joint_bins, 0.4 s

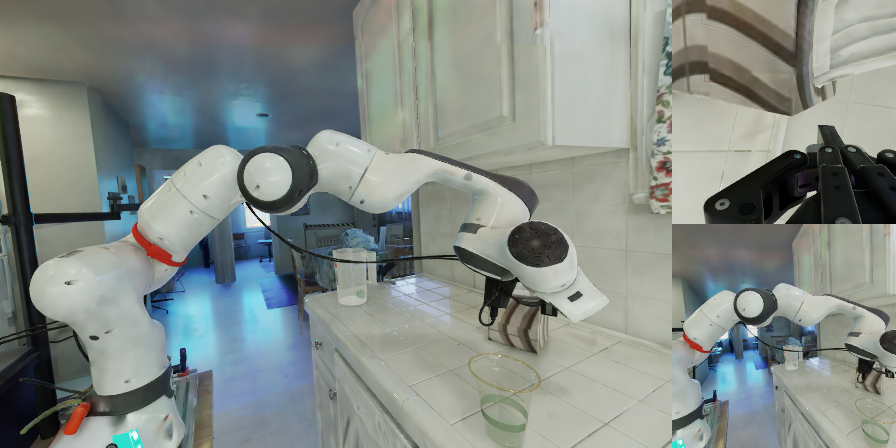R joints -24 50 -1 -71 84 139 -17, 845 -272 151, 82 33 -48, 44 18 88, 0. Camera 141 -602 388, 44 90 -7, 89 -44 -7

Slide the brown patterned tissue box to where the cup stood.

127 128 129 128 127 129 128 0
